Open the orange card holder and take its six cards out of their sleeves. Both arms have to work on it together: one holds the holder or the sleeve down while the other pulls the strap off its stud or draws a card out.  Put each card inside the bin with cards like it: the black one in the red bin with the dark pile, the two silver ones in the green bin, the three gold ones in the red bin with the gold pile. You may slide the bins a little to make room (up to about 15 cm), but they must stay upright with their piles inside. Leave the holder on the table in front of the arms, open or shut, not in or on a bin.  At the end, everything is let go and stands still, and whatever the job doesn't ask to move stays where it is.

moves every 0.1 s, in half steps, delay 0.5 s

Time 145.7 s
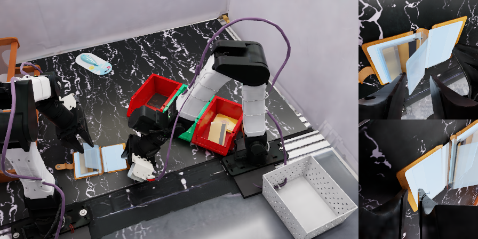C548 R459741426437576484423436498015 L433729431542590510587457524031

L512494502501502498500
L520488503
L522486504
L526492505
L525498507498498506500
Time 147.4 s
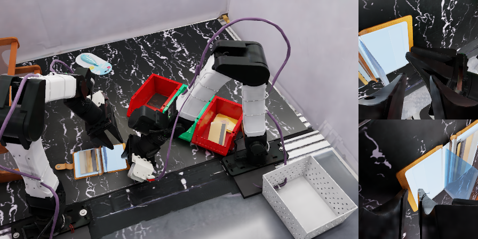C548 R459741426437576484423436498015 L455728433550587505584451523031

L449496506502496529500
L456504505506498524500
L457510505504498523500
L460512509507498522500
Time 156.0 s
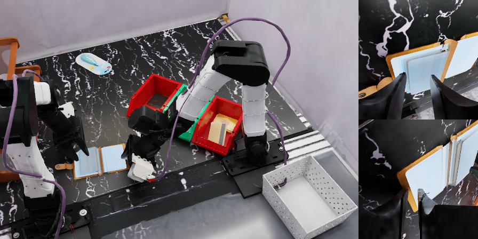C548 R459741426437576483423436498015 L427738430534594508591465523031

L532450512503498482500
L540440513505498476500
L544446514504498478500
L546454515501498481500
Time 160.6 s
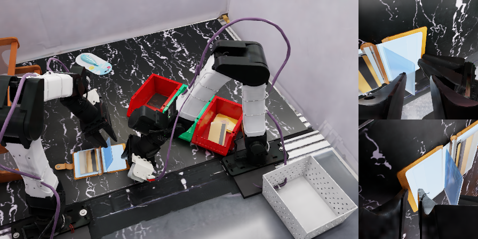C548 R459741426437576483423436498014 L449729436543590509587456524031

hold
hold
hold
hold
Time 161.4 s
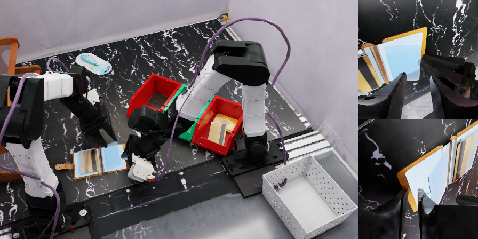C548 R459741426437576483423436498014 L449729436543590510587456524031

L479500492497500514540
L461498485493500525540
L443498481490502537530
L434496477488502543500
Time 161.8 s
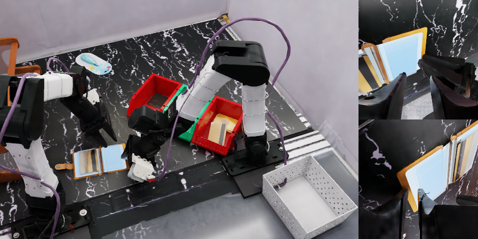C548 R459741426437576483423436498014 L449729436543590510587456524031

L427500473486502548500
L424502470486502550500
L425508468484502549500
L430510470484504548500
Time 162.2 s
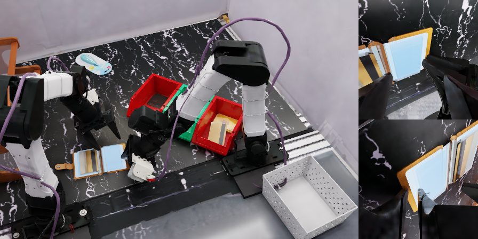C548 R459741426437576483423436498014 L446729436536593508590464525071

L443510475486504537500
L460518481488504527500
L473526486489504519500
L481530487491504514500
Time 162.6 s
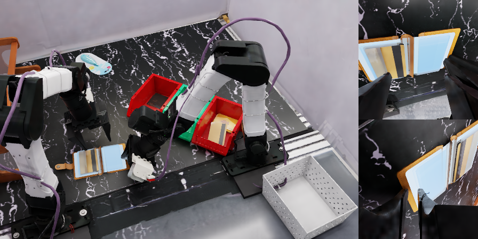C548 R459741426437576483423436498014 L437729434515599504595484527071

L486530486492504510500
L488530487495504509500
L488534485493504508500
L489538483493504508500
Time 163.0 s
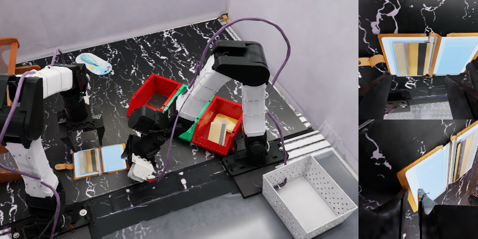C548 R459741426437576483423436498014 L431730432502600501596498527071

L488534485491504507500
L491528484493502506500
L492522486493502506500
L493520485494502504500
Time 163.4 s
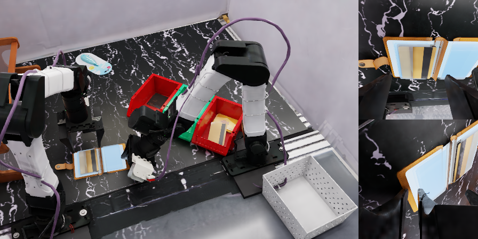C548 R459741426437576483423436498014 L430732432499600500596501527071

L493518485494502504500
L494518483492502504500
L493514485492502504500
L495510490495502502500
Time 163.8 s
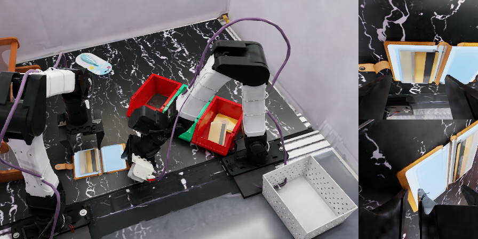C548 R459741426437576483423436498014 L430734432498600500596502526071

L498504495
hold
hold
hold
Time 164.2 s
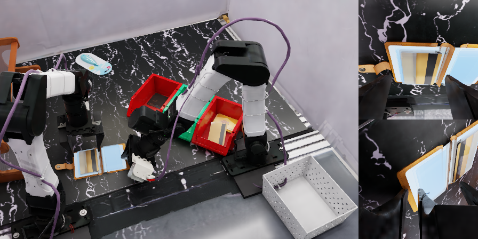C548 R459741426437576483423436498014 L429736430497600498596503526071

L502506501500502500500
L504512500
L504516500502504501500
L505518498
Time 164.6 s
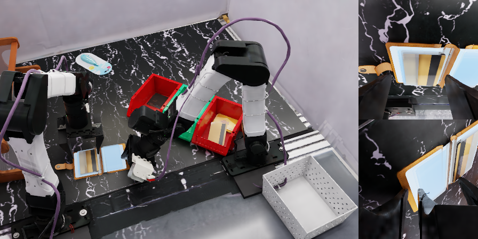C548 R459741426437576483423436498014 L429736430496600497597504525071

L502518501
L501516503
L500518504
L500512504
L500508504
L499504502
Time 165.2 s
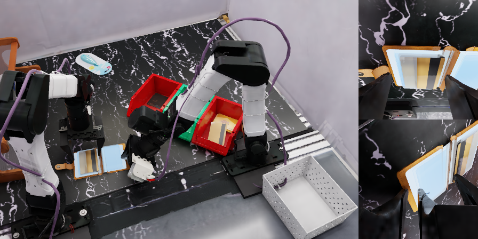C548 R459741426437576483423436498014 L430738429496600497597504524071

hold
hold
hold
hold
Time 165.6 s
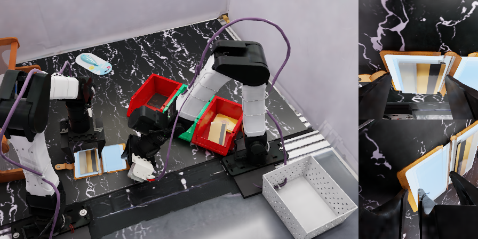C548 R459741426437576483423436498014 L430740429496600497597505523071

hold
L500500500500498500495
L500500500500498500495
L500500500500498500490
L500500500500498500490
L500500500500498500490
L500500500500498500490
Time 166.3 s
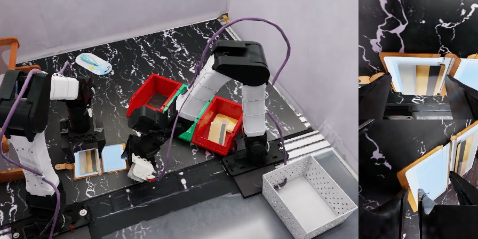C548 R459741426437576483423436498014 L430741429496600498597504523071

L500500500501498498490
R501502503 L502500501499500497490
R501502503 L502500501499500497495
R501502503 L503500499499500497495
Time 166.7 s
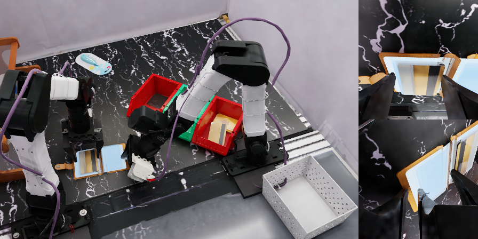C548 R459741426437576483423436498014 L430741430496600498597504523059

R500502504 L502500501501500498495
R501502503 L502500501501500498505
R501502503
R501502503
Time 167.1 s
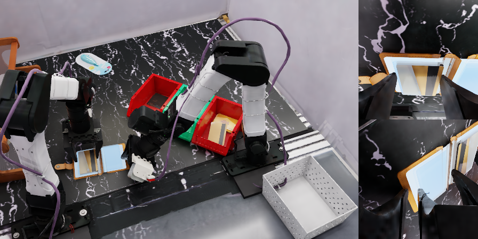C548 R459741426437576483423436498014 L429741430496600498597505523057

R500502504
R501502503
R501502503 L503496499501500492500
R501502503 L503492499504500484500
R501502503 L506488500504500478500
R500502504 L509486499505500476500
R501502503 L510488502505500481500
R500502504 L512488502506500485500
R500502504 L509490503504500489500
R501502503 L510490502503500491500
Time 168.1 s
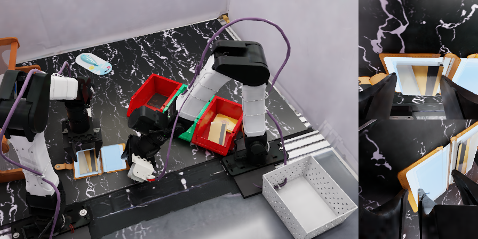C548 R459741426437576483423436498014 L430741430500600499597500524057

R501502503 L508490501503500493500
R500502504 L508490501503500493500
R500502504 L508490501503500493500
R501502503 L508490501503500493500
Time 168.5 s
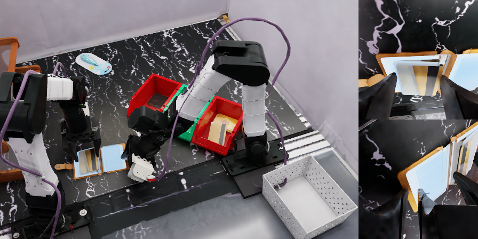C548 R459741426437576483423436498014 L430740430506600499597495524057

R501502503 L507490503505500493500
R500502504 L506492502
R500502504 L504494501
R500502504 L503496503
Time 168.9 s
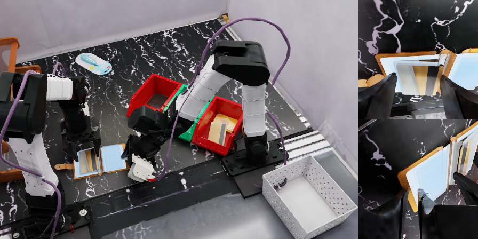C548 R459741426437576483423436498014 L430740430507600500597494524057

R500502504 L503498503
R500502504
R500502504
R500502504
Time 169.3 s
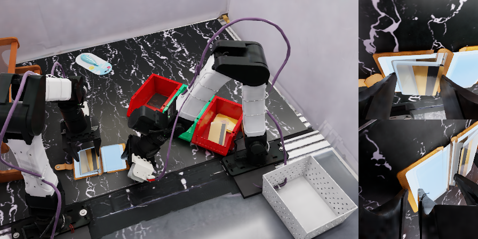C548 R459741426437576483423436498014 L431739430509600501597491524057

R500502504
R500502504 L502498501500500500516
R500502504 L502498501500500500516
R500502504 L500498500500500500513
R500502504 L493500502
R500502504 L490502503500500506500
R500502504 L490502503500500506500
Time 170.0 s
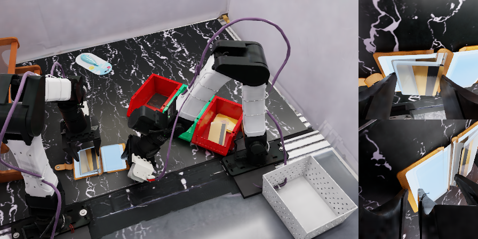C548 R459741426437576483423436498014 L431739430509600501597491524059

R500502504 L490502503500500506500
R500502504 L487488501503500493500
R502502505 L485476501507500477500
R502502505 L481472499508500473500
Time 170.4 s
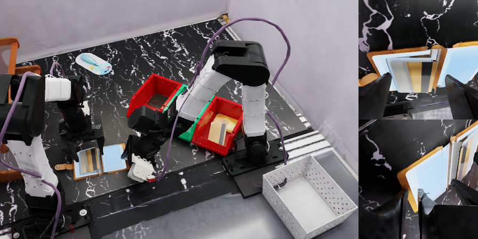C548 R459741426437576483423436498014 L432739430512599501596488524072

R502502505 L483476494506502472500
R500502504 L493484485503506475500
R500502504 L497492480498508478500
R500502504 L496494477498506478500
R500502504 L496494477498504478500
R500502504 L499494478499504480500
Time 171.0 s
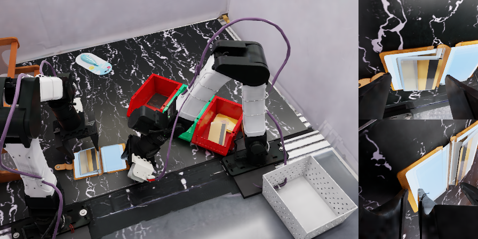C548 R459741426437576483423436498014 L428735432519598507595480526072

R500502504 L506496479497504486500
R502502505 L511498481496504488500
R500502504 L513500481495504490500
R500502504 L511502481495502492500
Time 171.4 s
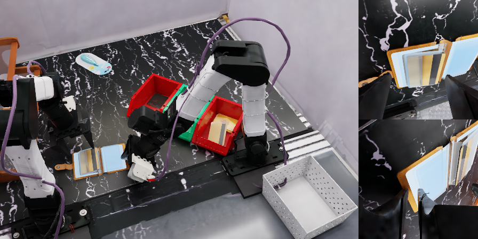C548 R459741426437576483423436498014 L426734431526596509593472524072

R500502504 L511502483495502492500
R500502504 L508502484496502494500
R500502504 L505500491
R500502504 L501500496
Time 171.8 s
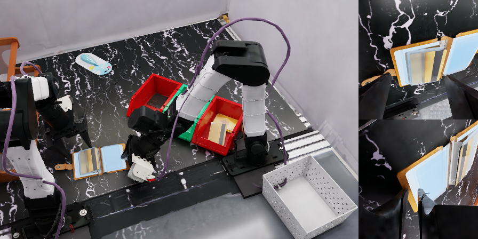C548 R459741426437576483423436498014 L425733431529595509592469523072

R502502505
R500502504
R500502504
R500502504
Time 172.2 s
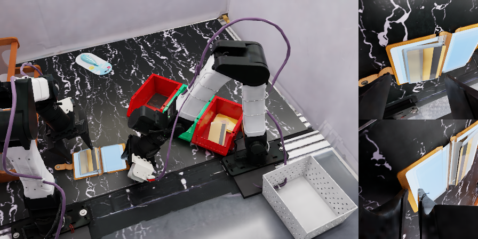C548 R459741426437576483423436498014 L426734429532594507592467522072

R500502504
R504490506 L497510501500496500460
R504480506 L496520500498494499460
R517454511503500503500 L497528503500494500470
R530428516505498504500 L497530507
R531418520508498507500 L500526513
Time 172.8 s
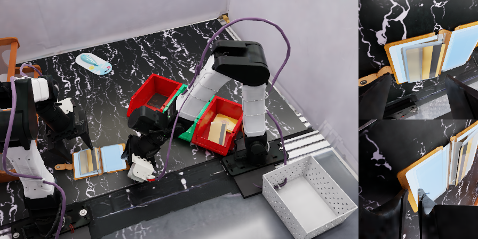C548 R459741426437576483423436498014 L426733429533594507592466522072

R503396527515492518500 L499528515
R477390532522486527500 L499532515
R463396535526484529500 L500534513
R426406528523488530500 L500536513
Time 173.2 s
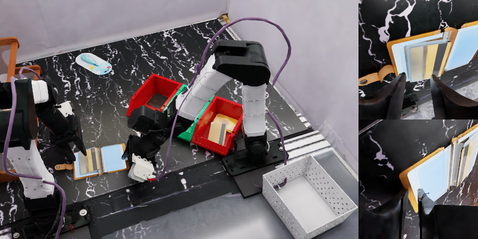C548 R462740425441579480420440498014 L426736427533594506591467524031

R398416515520492533500 L499536515
R391432511515498529500 L499532515
R407472510514500526500 L500530513
R424490510511502528500 L500530513
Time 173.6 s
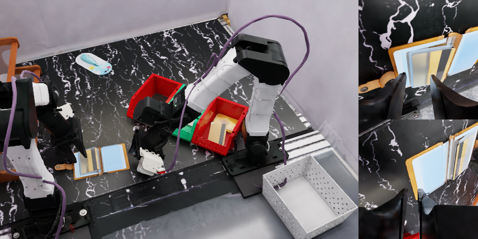C548 R465733425443580478420441491014 L426739427533594506591466524031

R431490515512504532500 L500530513
R434476518511506534500 L500530513
R435468519511506534500 L500530513
R439464520512506532500 L500530513
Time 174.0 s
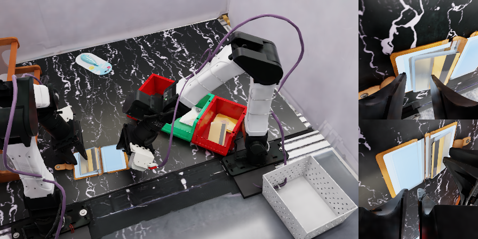C548 R455729424442578478423438486014 L426740427534594506591466524031

R443466521510506529500 L500530513
R445464522511508528500 L500530513
R445460522511508528500 L500530513
R445460522512508526500 L500530513
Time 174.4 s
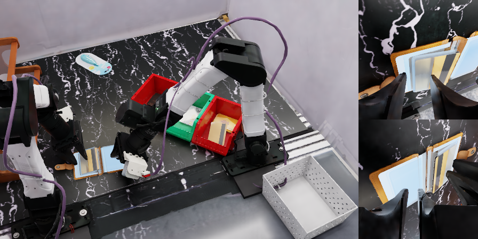C548 R451735423441577477424437485014 L426740427534594506591466524031

R447464523511508523500 L500530513
R450466524511508521500 L500530513
R460466526511510521500 L500530513
R467466526510510519500 L500530513
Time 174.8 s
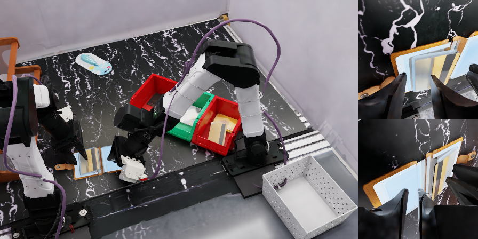C548 R449738422439576477425435484014 L426740427534594506591466524031

R471468526511510517500 L500530513
R473468526511510517500 L500530513
R473468526511510517500 L499530515
R474468524511508517500 L500530513
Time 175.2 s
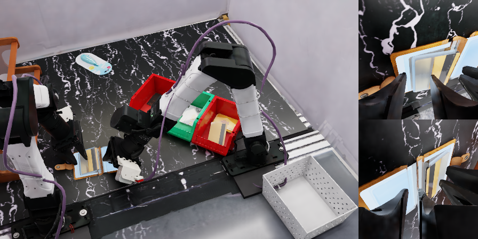C548 R446738422437574476427433484014 L426740427534594506591466524031

R475468521509506516500 L500530513
R480472514506504513500 L500530513
R484476509503502510500 L500530513
R490482503502500507500 L500530513
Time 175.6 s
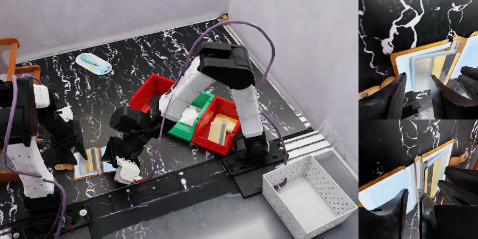C548 R445738422437574478427433484014 L426740427534594506591466524031

R494486500 L500530513
R494488500 L500530513
R496490499 L500530513
R498492499 L500530513
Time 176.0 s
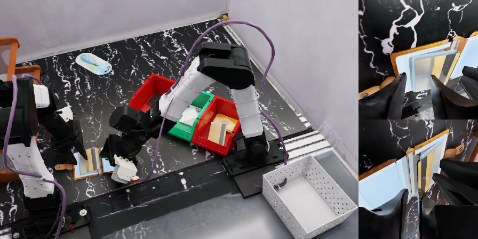C548 R443736424433572482430430484014 L426740427534594506591466524031

R498492499 L500530513
R501494498 L500530513
R500494500 L500530513
R501496498 L500530513
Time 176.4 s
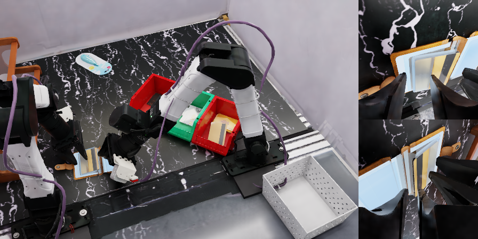C548 R442735424432571483431429483014 L426740427534594506591466524031

R501496498 L500530513
R501496498 L500530513
R501496498 L500530513
R501496498 L500530513
L500530513
L500530513
L500530513
L500530513
L500530513
R496510499 L500530513
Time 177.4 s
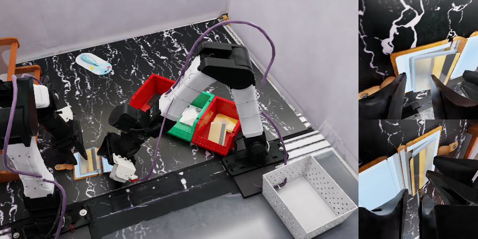C548 R442734424431570483432429483014 L426740427534594506591466524031

R493516497 L500530513
R491518497 L500530513
R489522496 L500530513
R489528496 L500530513
R487534495 L500530513
R489540494 L500530513
R489542494 L500530513
R489540494 L500530513
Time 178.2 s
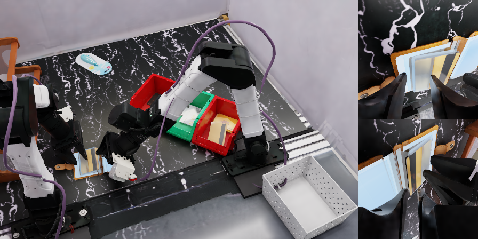C548 R441733424430569483433428483014 L426740427534594506591466524031

R491536495 L500530513
R495532496 L500530513
R499530497 L500530513
R499530497 L500530513
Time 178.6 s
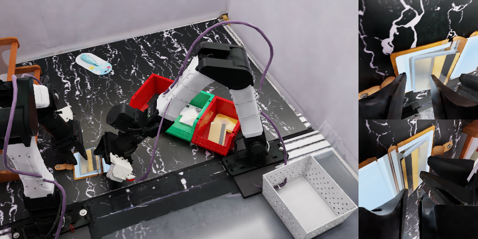C548 R439734424430569482433428483014 L426740427534594506591466524031

R499530497 L500530513
R499530497 L500530513
R501528498 L500530513
R501518498 L500530513
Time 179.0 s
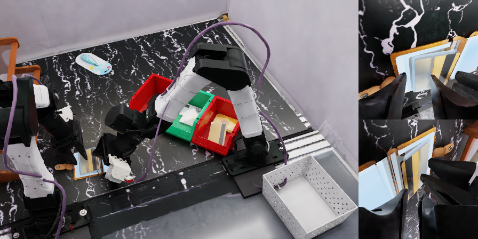C548 R438734424430569482433428483014 L426740427534594506591466524031

R499506497 L500530513
L500530513
L500530513
L500530513
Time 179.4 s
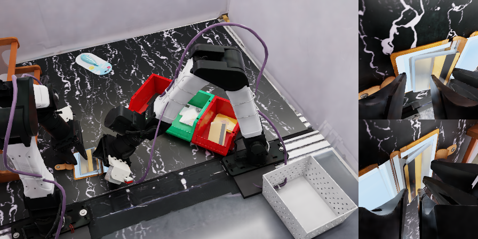C548 R438738424431570483432429483014 L426740427534594506591466524031

L500530513
L500530513
R501500503501500498495 L500530513
R503502503501500498495 L500530513
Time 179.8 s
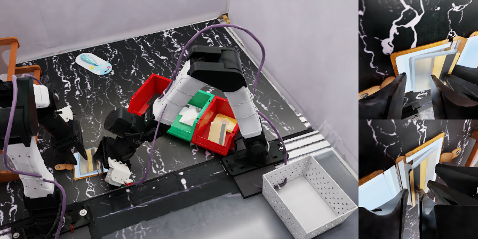C548 R438738424431570482432429483014 L426740427534594506591466524031

R503502503501500498495 L500530513
R501498503500500500495 L500530513
R500498500500500500495 L500530513
R498496499 L500530513
R506496502 L500530513
R513496505 L500530513
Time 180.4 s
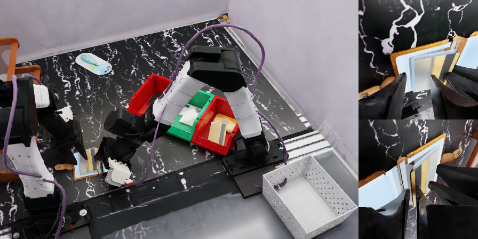C548 R439739424431571482431429483008 L426740427534594506591466524031

R519496505 L500530513
R525496503501498503507 L500530513
R526496503 L500530513
R532496506 L500530513
R536496507 L500530513
R538498508 L500530513
R536498507 L500530513
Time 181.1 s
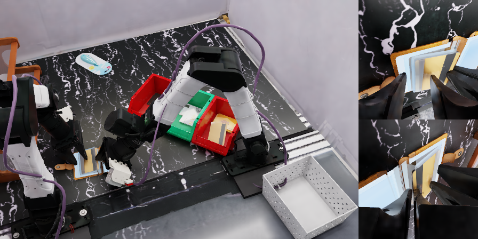C548 R439739424431570482431429483004 L426740427534594506591466524031

R532500506 L500530513
R526502505500500496507 L500530513
R524500505 L500530513
R526500505 L500530513
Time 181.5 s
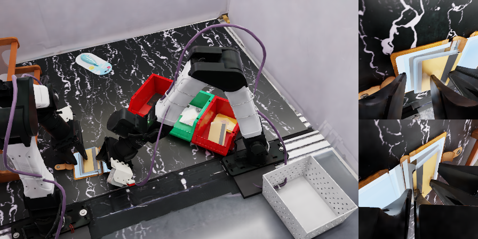C548 R440738424430569482433427483003 L426740427534594506591466524031

R521500506 L500530513
R512498502 L500530513
L500530513
L500530513
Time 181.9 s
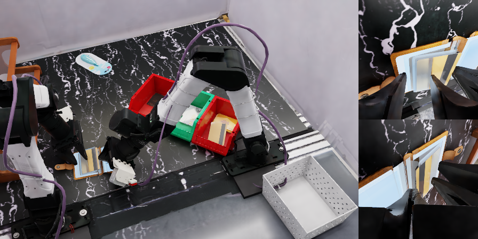C548 R441739424430569482433428483000 L426740427534594506591466524031

R501504498 L500530513
L500530513
L500530513
L500530513
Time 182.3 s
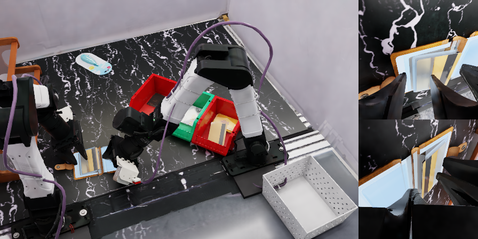C548 R444738425431570483432428484000 L426740427534594506591466524031

R506482502500500500515 L500530513
R511462504499498504515 L500530513
R517442506498498506512 L500530513
R520430510499498508500 L500530513
R507460505 L500530513
R498498499 L500530513
R493528497 L500530513
R493532497500500494500 L500530513
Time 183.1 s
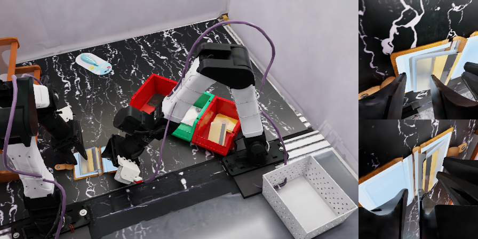C548 R445735425430569482433428483015 L426740427534594506591466524031

R489534496 L500530513
R482530496 L500530513
R479528494 L500530513
R473524492 L500530513
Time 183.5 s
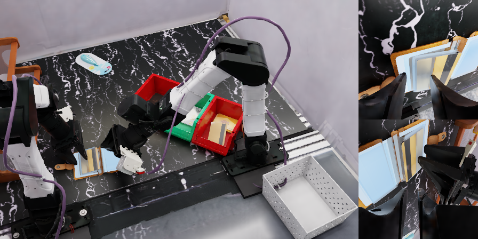C548 R446727426427566481436425483015 L426740427534594506591466524031

R469516493 L500530513
R470506495 L500530513
R469498497500502506500 L500530513
R474496497500502506500 L500530513
